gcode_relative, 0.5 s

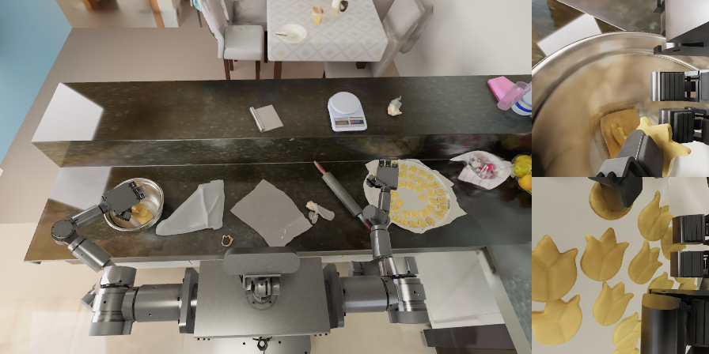R 597 -619 27, 26 -13 -96, -65 71 -27, 38, tips -59 -67 136, -68 -114 135, -44 -131 133, -6 -90 63. L 445 555 126, 10 37 -92, 92 -39 -5, 5, tips -57 97 113, -55 108 108, -28 122 113, -11 105 33. Camera -102 6 1257, 50 -3 -86, -4 -100 2

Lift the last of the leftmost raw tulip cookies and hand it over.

T1 G91 G1 X12.0 Y-7.4 Z0.6 A0.0 B0.0 C-6.5 S42.5
T2 G91 G1 X-0.9 Y-1.2 Z-31.6 A0.0 B0.2 C-0.1 S4.4
